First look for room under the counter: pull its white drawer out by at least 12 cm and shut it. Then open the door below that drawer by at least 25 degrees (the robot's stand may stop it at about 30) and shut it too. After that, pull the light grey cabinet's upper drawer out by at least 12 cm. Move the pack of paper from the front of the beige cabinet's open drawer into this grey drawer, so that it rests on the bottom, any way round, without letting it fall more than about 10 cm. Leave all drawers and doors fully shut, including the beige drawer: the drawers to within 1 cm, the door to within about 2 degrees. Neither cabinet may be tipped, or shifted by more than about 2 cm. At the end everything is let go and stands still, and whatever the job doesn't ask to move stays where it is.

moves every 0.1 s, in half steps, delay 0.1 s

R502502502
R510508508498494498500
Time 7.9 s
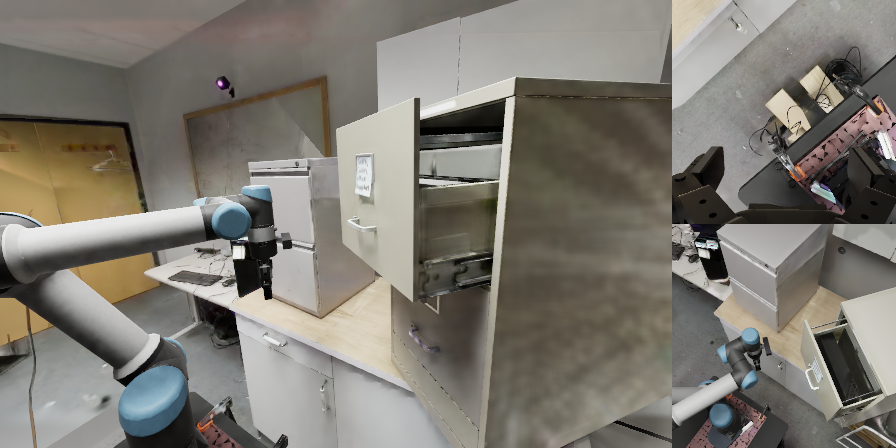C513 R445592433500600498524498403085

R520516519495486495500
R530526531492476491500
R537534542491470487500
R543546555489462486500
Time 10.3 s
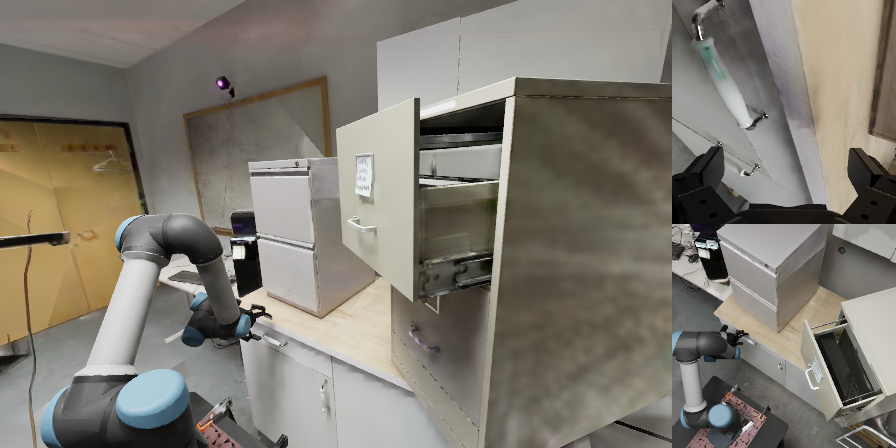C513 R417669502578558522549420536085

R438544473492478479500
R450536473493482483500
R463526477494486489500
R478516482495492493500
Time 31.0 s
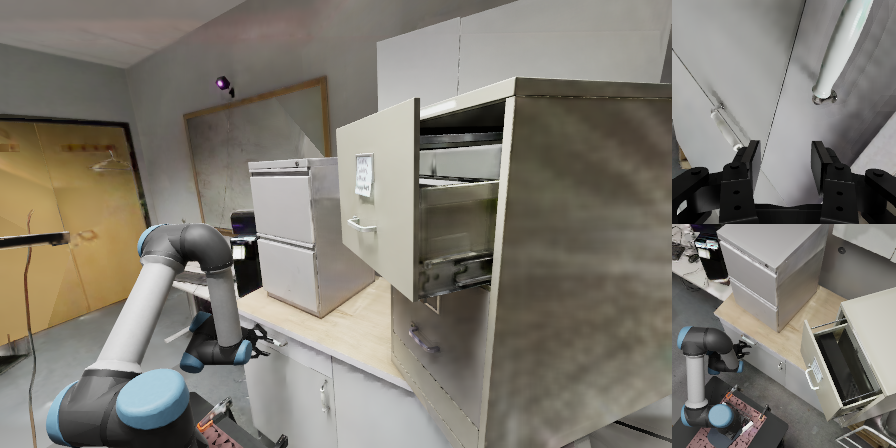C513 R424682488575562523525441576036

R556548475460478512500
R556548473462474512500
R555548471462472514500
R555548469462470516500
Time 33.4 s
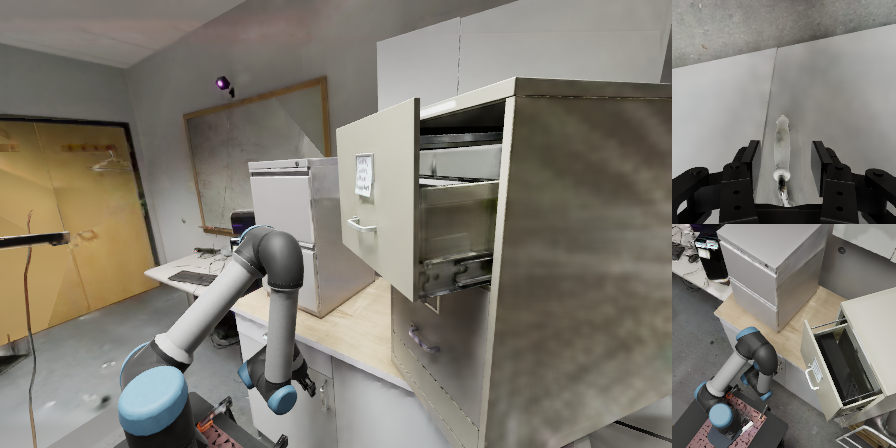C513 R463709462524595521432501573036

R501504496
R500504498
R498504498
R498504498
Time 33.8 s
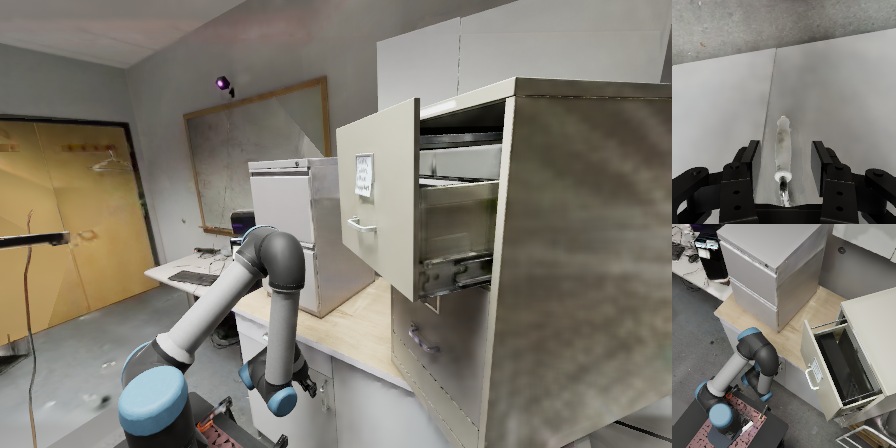C513 R463710462523595521430501571036

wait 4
R507508505
R512518512
R518524517
R518524517
R517524515
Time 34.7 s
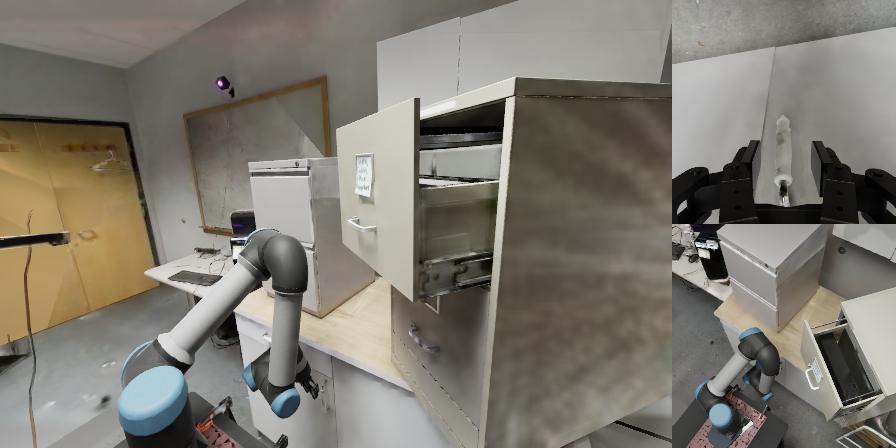C513 R465713464522595521430500571036

R517524515
R515522513
R513518514
R508514511
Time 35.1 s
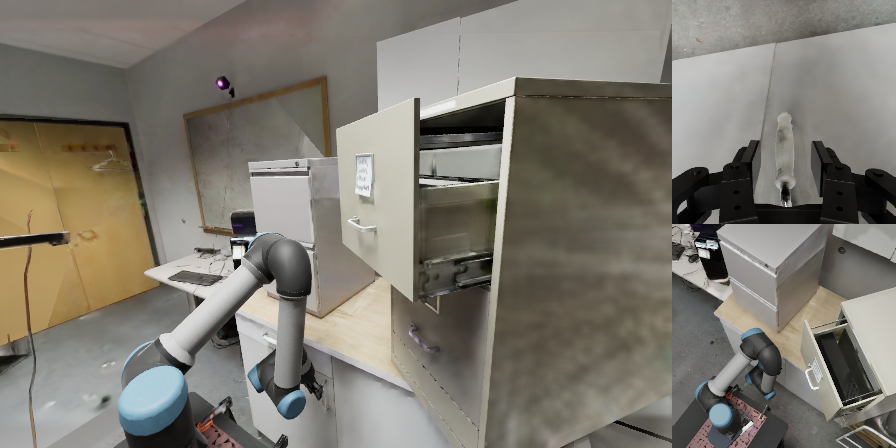C513 R468717466522595521430500571036

R508514509
R508514509
R510514508
R510512508
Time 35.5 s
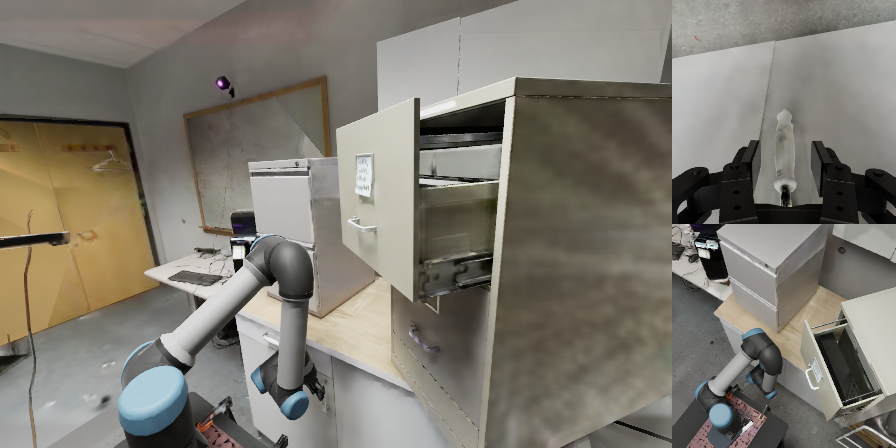C513 R470719468522595522430500571036

R507510507
R507510507
R505510507
R505510505
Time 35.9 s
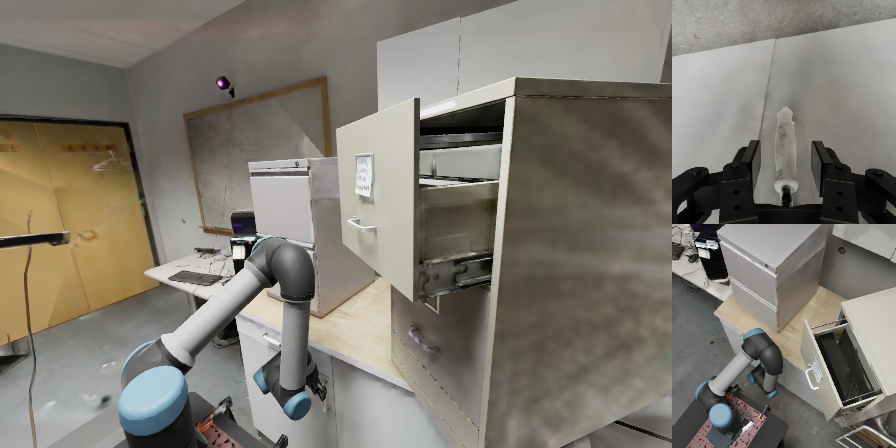C513 R471721469522595522430500571036

R505508505
R505506503
R505506505
R503506504
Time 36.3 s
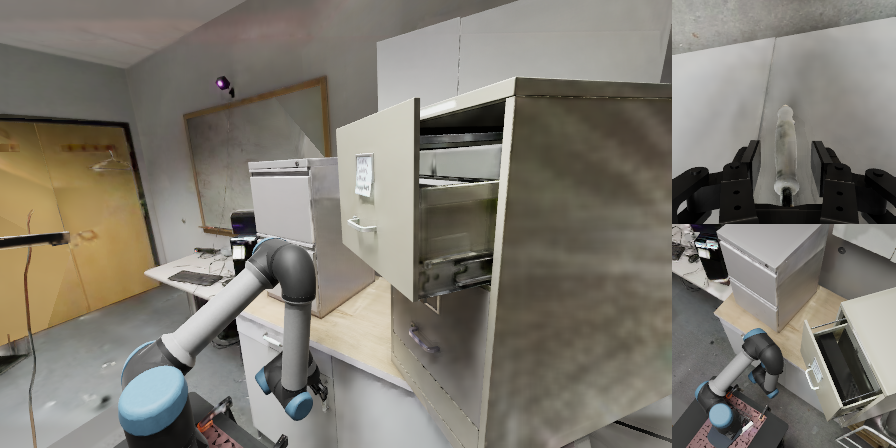C513 R472722470522595522430500571036

R503506504
R503506504
R503506504
R503504504
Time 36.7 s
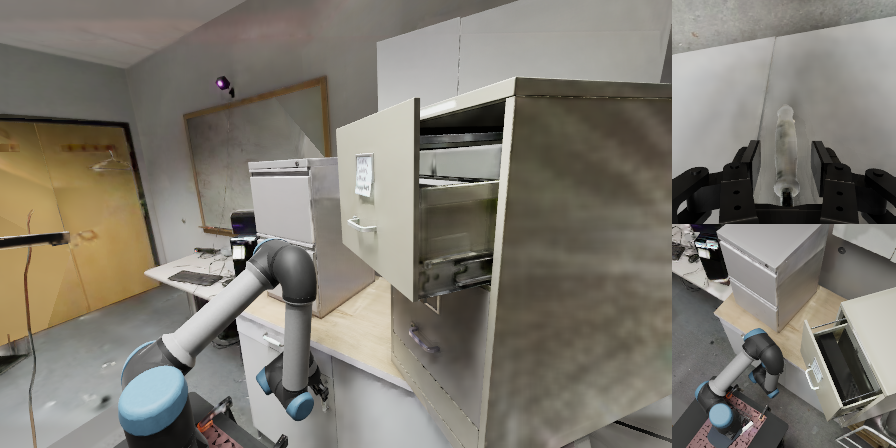C513 R473723470522595522430500571036

R503504504
R503504504
R503506504
R503506504
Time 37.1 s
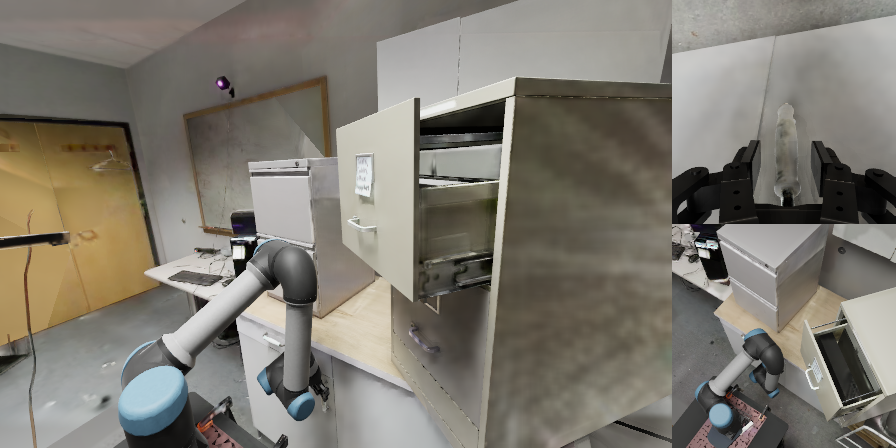C513 R473724470522595522430500571036

R503504504
R503504504
R501504504
R500502502
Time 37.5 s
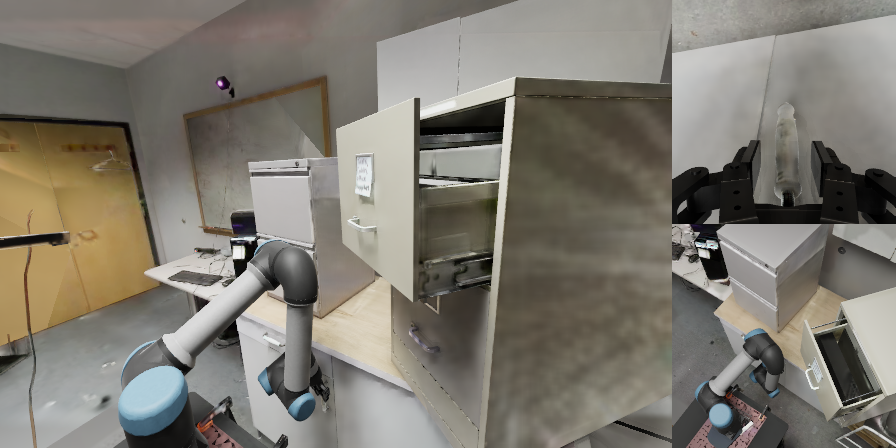C513 R474724471522595522430500571036

hold
hold
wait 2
R502500502500500500464
R502500502500500500464
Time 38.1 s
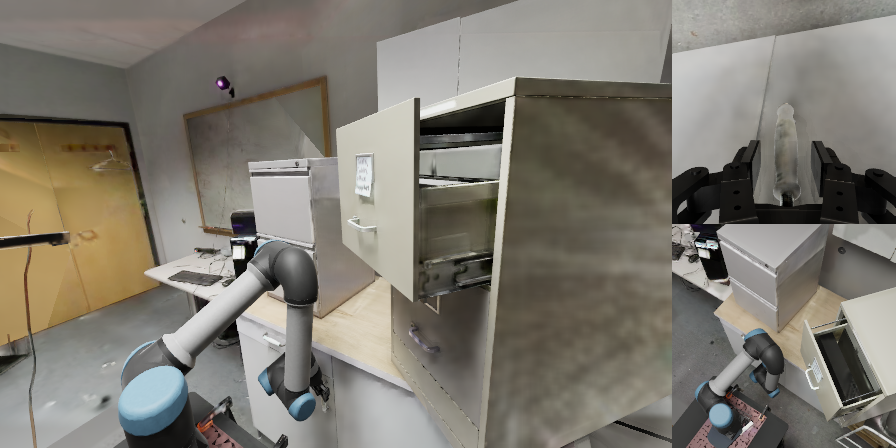C513 R474724471522595521430500571036

R500500502500500500464
R500500500500500500478
R500500500500502500488
R500500500500500500488
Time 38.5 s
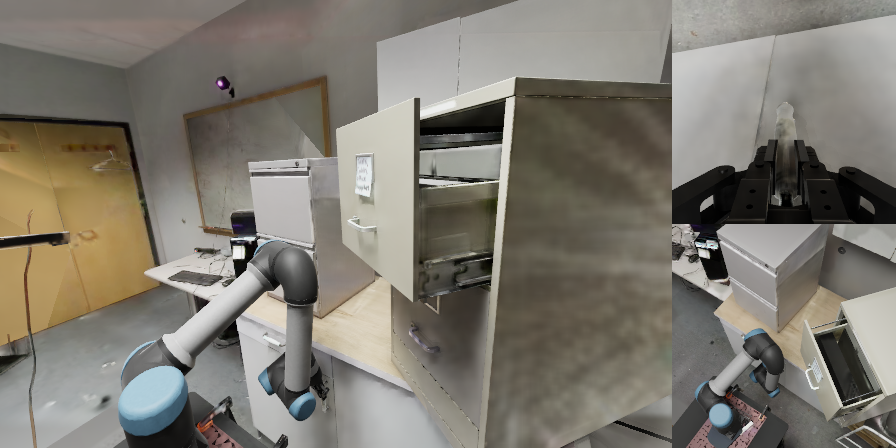C513 R474725471522595521430500571012

R500500500500500500488
hold
hold
hold
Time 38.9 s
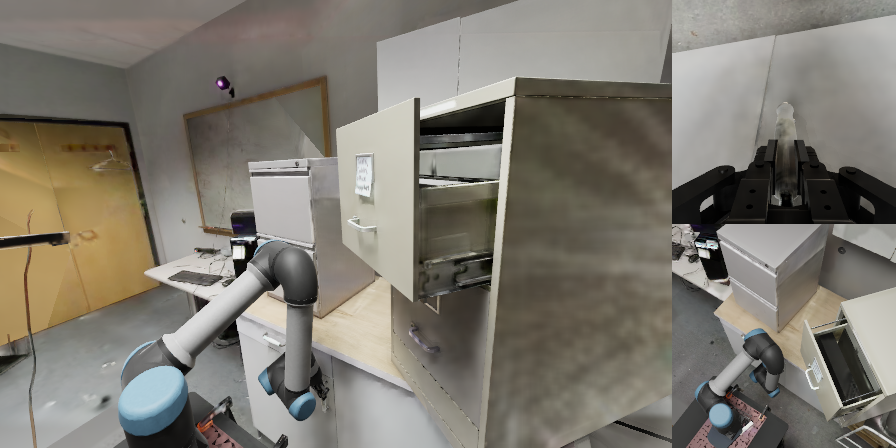C513 R474725471522595521430500571012

hold
R497500496
R497500494498502502490
R492500489497502505490
R489500486495502505490
R484500479493502507490
R479500476493504507490
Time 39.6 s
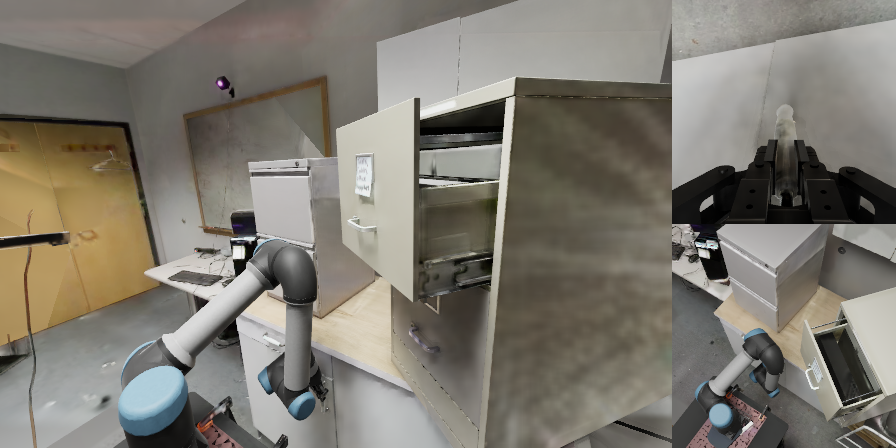C513 R472724469520596519431500572012

R476500472492504510490
R482500479493502505490
R482500479493502507490
R482500479493502507490
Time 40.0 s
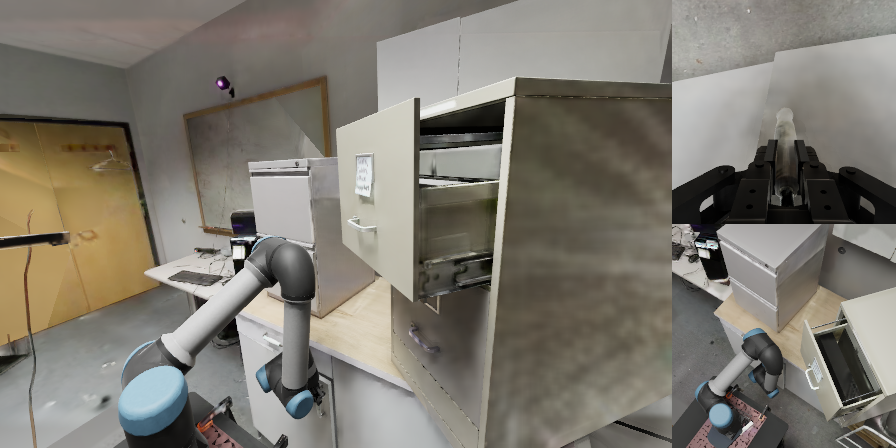C513 R469724466516598515432500573012

R477500474494504509490
R480500480493502507490
R482500481493502505490
R484502483493502505490
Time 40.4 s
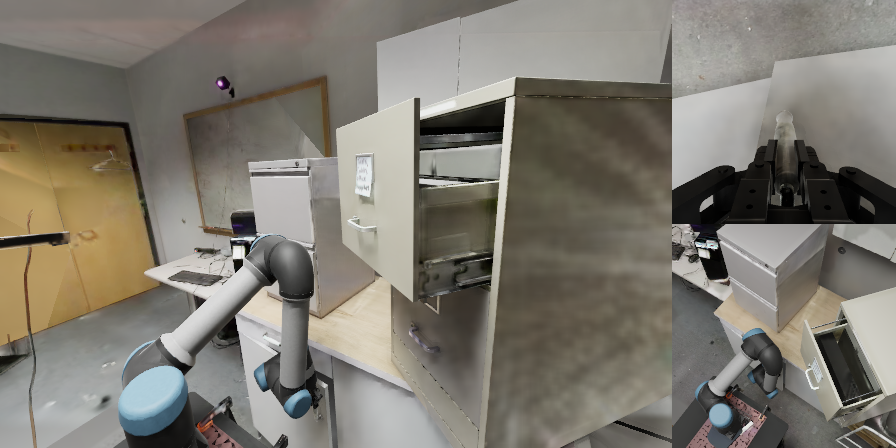C513 R466724462512599511433500575012

R484502483495502505490
R484502483495502505490
R485502485495502505490
R485502485495502505490
